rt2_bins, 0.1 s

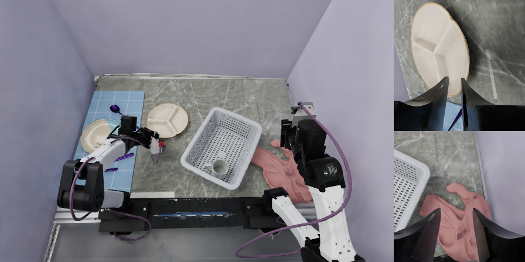R 194 -336 317, 85 -23 -47, -13 -96 25, 45. L 321 188 91, 41 -65 -65, -72 21 -67, 18. Camera -175 24 970, 50 -3 -86, -2 -100 2

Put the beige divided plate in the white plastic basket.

0 128 128 128 128 128 128 119 129 129 127 128 127 128 201
